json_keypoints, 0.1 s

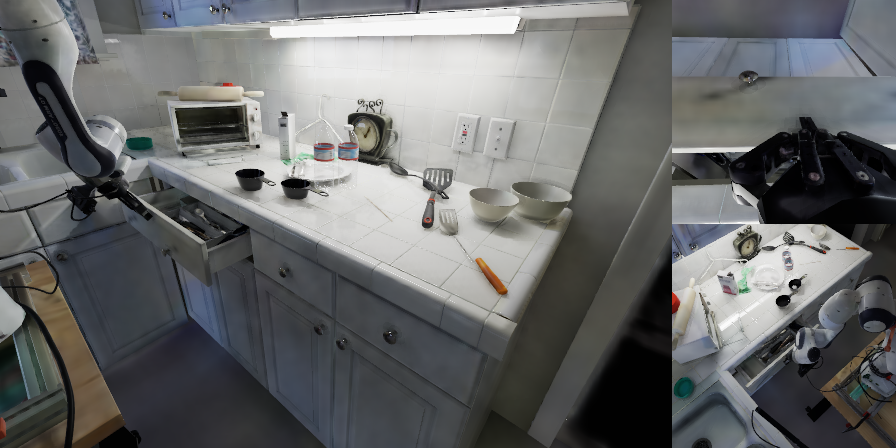R 396 310 139, 47 3 -88, -5 100 1, 0. Camera 127 -760 605, 65 60 -46, 69 -73 1
{"arm": {"points": [339.5, 306.3, 244.7, 396.8, 300.3, 138.9, 395.8, 320.3, 139.2]}}

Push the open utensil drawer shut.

{"arm": {"points": [405.2, 309.3, 231.3, 474.7, 301.3, 133.3, 474.0, 321.3, 133.2]}}
